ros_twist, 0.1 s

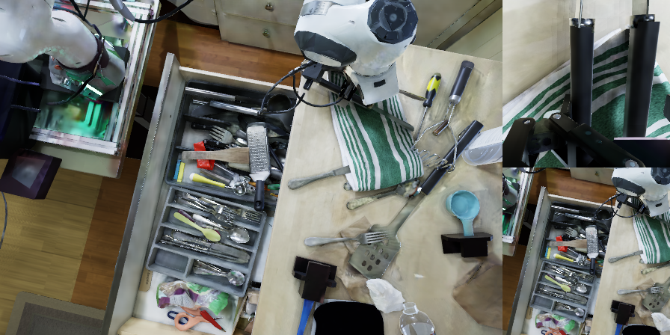R 713 30 34, 14 16 -98, 28 94 19, 87. Camera 517 -305 750, -2 11 -99, 98 18 0

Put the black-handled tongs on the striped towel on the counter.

twist: {linear: {x: 0.002, y: 0.004, z: 0.028}, angular: {x: 0.00, y: 0.00, z: 0.00}}
gripper: {position: 0.087}
